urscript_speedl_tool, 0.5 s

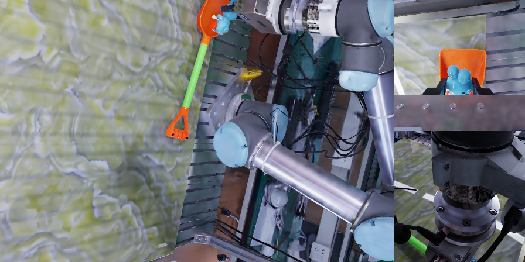R 859 556 -49, 0 100 -1, 92 0 -40, 40. Camera 634, 75 57 -34, 61 -79 0

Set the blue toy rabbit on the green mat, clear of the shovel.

speedl(in_tool([-0.051, -0.095, 0.004, 0.05, -0.07, -0.04]), a=5)
rq_move(255)
